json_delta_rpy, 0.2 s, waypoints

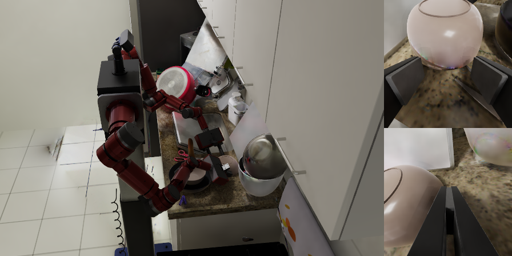R 506 -157 181, 74 28 -62, 16 -96 -24, 0. L 477 13 176, 29 -72 -63, -93 -37 0, 61. Camera 109 -1553 1459, 12 82 -56, 99 -14 0

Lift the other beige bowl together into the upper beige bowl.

{"right": {"position": {"x": 1.1, "y": 3.0, "z": -0.9}, "rotation": {"roll": -0.5, "pitch": -1.0, "yaw": 1.0}}, "left": {"position": {"x": 1.1, "y": -4.0, "z": -0.1}, "rotation": {"roll": -0.1, "pitch": -0.1, "yaw": 0.0}, "grip": 0.77}}
